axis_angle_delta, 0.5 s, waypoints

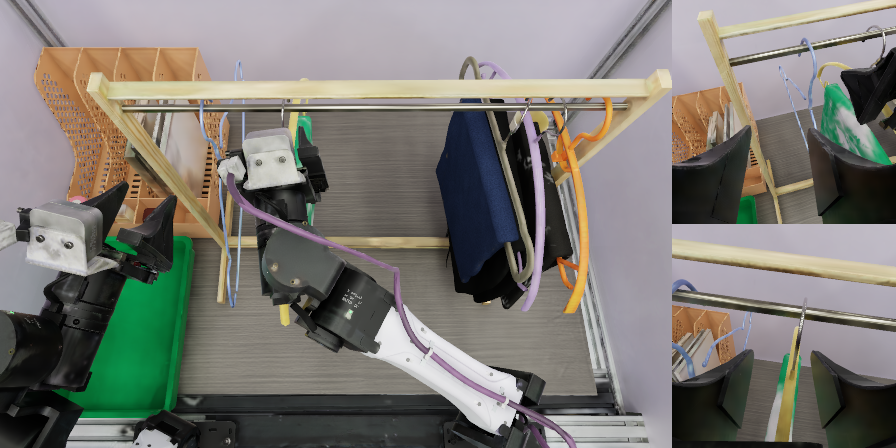R 380 76 514, 98 13 14, 11 -99 8, 54. L 287 216 538, 97 -25 6, -24 -97 -10, 49. Camera 85 3 970, 37 0 -93, 0 -100 0

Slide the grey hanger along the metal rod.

right position: -5.9 -4.5 2.9; rotation: -0.35 0.08 -0.94 2.7; gripper: 5.2
left position: -0.1 0.0 0.1; rotation: -0.41 -0.91 0.01 0.2; gripper: 5.0
